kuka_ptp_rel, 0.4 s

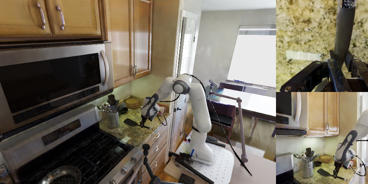R joints 24 18 -18 -136 24 163 -25, 546 27 70, 18 3 -98, -16 99 0, 22. Camera -195 1074 985, 56 -73 -38, -79 -61 0

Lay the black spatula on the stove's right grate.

PTP_REL {A1 6.20, A2 0.73, A3 -1.31, A4 0.78, A5 -3.66, A6 0.24, A7 9.85}
GRIP(0.3)
